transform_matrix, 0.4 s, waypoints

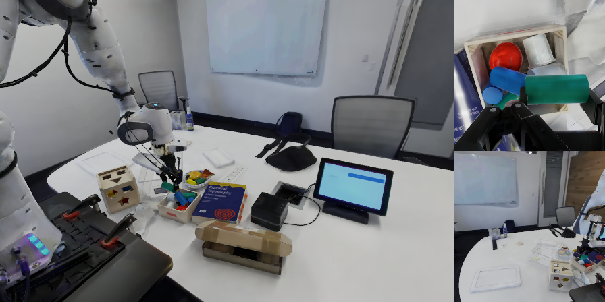R 451 -31 126, 4 5 -100, 4 100 5, 60. Camera -60 -638 660, 75 48 -45, 52 -85 -4
matrix: -0.999 0.036 0.040 0.451 0.038 0.998 0.046 -0.031 -0.038 0.048 -0.998 0.126; gripper: 0.060

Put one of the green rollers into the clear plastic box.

matrix: -0.945 0.327 0.003 0.517 0.327 0.945 -0.006 0.047 -0.005 -0.005 -1.000 0.162; gripper: 0.020
